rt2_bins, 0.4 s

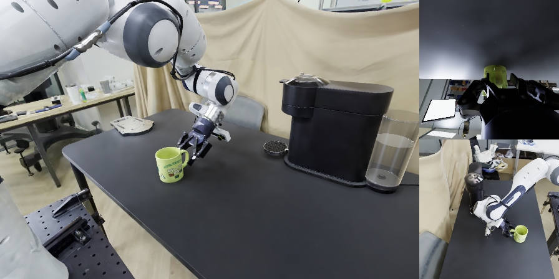R 498 157 45, -75 4 -67, -2 -100 -3, 60. Camera 89 -421 472, 61 65 -45, 71 -71 -6

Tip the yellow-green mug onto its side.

0 128 128 128 129 128 128 251
